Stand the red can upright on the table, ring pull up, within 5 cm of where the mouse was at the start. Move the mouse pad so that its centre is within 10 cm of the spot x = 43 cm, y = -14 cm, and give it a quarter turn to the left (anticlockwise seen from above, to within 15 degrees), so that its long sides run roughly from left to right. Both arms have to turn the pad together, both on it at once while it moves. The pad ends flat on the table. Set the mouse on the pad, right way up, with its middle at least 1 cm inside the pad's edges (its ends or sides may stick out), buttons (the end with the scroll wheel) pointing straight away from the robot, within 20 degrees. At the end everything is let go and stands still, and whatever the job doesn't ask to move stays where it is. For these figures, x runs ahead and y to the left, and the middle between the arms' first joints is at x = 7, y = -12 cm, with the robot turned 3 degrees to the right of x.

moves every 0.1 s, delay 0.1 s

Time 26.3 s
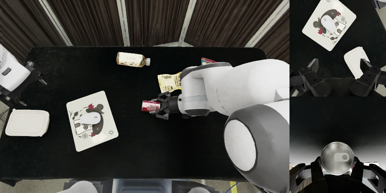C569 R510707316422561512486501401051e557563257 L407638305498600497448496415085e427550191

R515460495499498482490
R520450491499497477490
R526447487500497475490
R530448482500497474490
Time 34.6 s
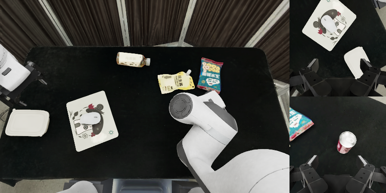C569 R568679297553584515541490409078e548547202 L407638305498600497448496415085e427550191

R467504500495485504500
R463504501495484504493
R460504503494483504493
R464504503494485504500
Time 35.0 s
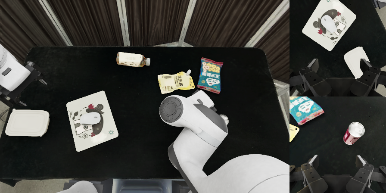C569 R557680296548586518553488416073e549547201 L407638305498600497448496415085e427550191

R460504505494485504500
R456506506493484504500
R462506506494486504500
R458508505493484504493
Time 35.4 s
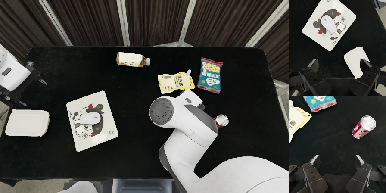C569 R546680297542588520565486425071e549547201 L407638305498600497448496415085e427550191

R455508504493483505493
R461508504494485504500
R457508503493484504500
R455509502493482505500
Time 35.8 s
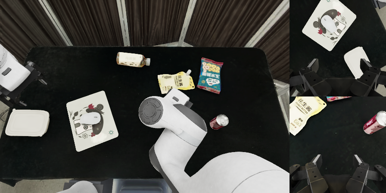C569 R535681297537591520575484436064e550547204 L407638305498600497448496415085e427550191

R460508502493484505500
R457509501493483505493
R455509499492482505493
R460508499493484504495
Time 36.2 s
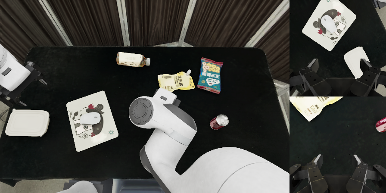C569 R524682297531593520584483449059e550547208 L407638305498600497448496415085e427550191

R457509497493484504494 L502513506500505501488
R455510496493483505494 L503526513500509501488
R460509497494485504494 L504530515500510501491
R458510494494485505492 L504539518499511501488
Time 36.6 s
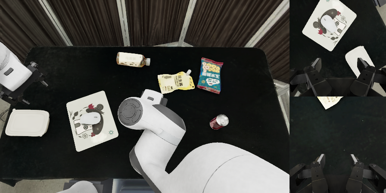C569 R512683295525595519591483463051e549547211 L408640307497600497444496417073e427550193

R456510493493484505492 L504544520499513501488
R461509493494486504495 L503539517500511501488
R458510491494485504492 L503541518500512501485
R456511489494484505492 L503542519500513501489
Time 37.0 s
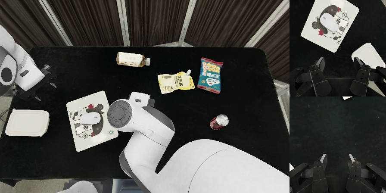C569 R501685292520597517596485476041e547547215 L409651312496600496435494424059e427548203

R462510490494486505500 L503536517500512501491
R460511487494485505492 L503538518500513501488
R459511485493484505492 L504540520500513501488
R463510486494485505495 L503535518501512501491
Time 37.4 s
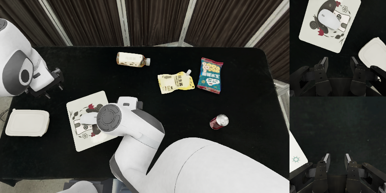C569 R491686287515598514599487490029e545548218 L410661317494600495426493433042e427547213

R461510484494485505493 L503538520500512501487
R459511482493484505493 L504540522500513500488
R464510485494486505495 L503534520500511500491
R461511483494485505492 L503536523500512500487
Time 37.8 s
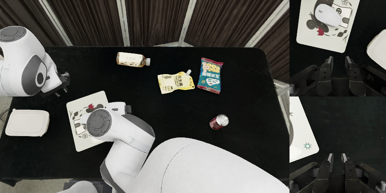C569 R481688281510599511599489504019e543549221 L412672322493600495419491443026e429547224

R459511482493484506492 L503539524500513501489
R464510485494486505492 L503533522500511500489
R461513484493484506491 L503538522500512501485
R459517484493483506491 L504541522500514501487
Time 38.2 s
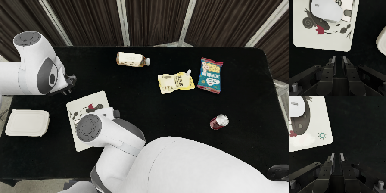C569 R471690275506600507598492519009e541550225 L413682327491599495412490453014e431549236

R464516487493485506494 L503535520501512500487
R465522489494488505500 L504536518501508500491
R468525493495491504500 L503534516501505500500
R472524496497493504500 L502528513501503500500
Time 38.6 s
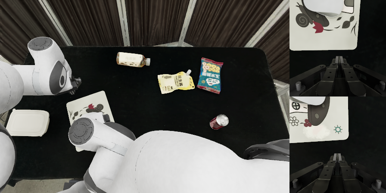C569 R463694270503600502595497531002e537553231 L414693331490599495408489463001e433553247

R476525501498496503498 L501526511
R481525504499498503498 L501523509
R484523506 L500520508
R486520506 L500517507
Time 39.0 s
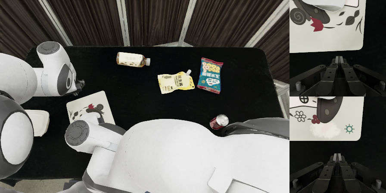C569 R458700268502600499593498536002e534556238 L414701332489599494407488465001e435557254

R488516506 L499512507
R490513506 L499509506503500499499
R491512506 L499508506503500499499
R492512506 L500508505503500499499
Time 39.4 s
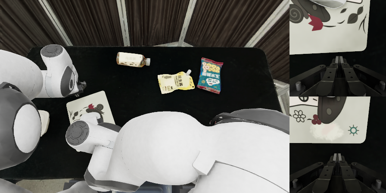C569 R457704268502600499593498537002e531559242 L414705333489599494407488465001e436559258

R493513506 L500509505
R493512506 L500508505
R493510505 L500506505
R493507505 L499503505
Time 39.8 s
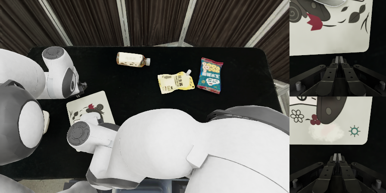C569 R457707268502600499593498537002e530560243 L414708333489599494407488465001e436560260

R493505505 L500501505
R493504506 L500499505
R493503506 L500499505
R494503505 L500499505
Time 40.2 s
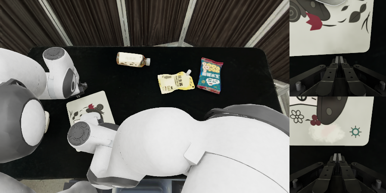C569 R456707269501600499593499536002e530561244 L414708333489599494407488465001e436560260

R496503503 L500499504
R498502501
hold
hold
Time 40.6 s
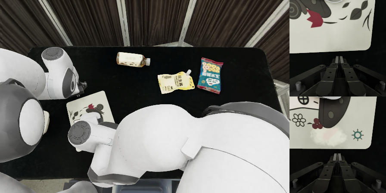C569 R455708270500600499593500536002e529562245 L414708334490599496407489465001e435561260

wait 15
R501501500 L500501498
R500502501 L500503497
R500504501 L500504497
R500505500 L500505498
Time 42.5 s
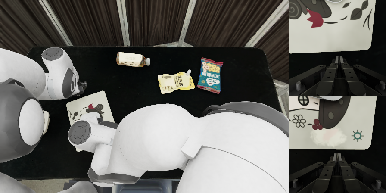C569 R454708270500600500593500536002e529562245 L414708334490599496407489465001e435561260

R500506500 L500505499
R500507500 L500505500
R500508500 L500505500
R500509500 L500505500
